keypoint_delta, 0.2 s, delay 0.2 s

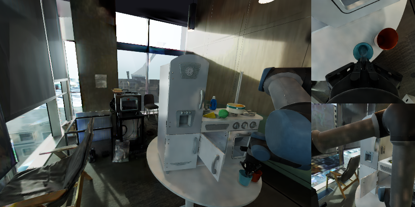R 663 641 683, 1 100 3, 98 -1 -18, 8. Camera 754, 1 23 97, 100 -3 0

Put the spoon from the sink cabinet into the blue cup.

R500499500478500504522500496
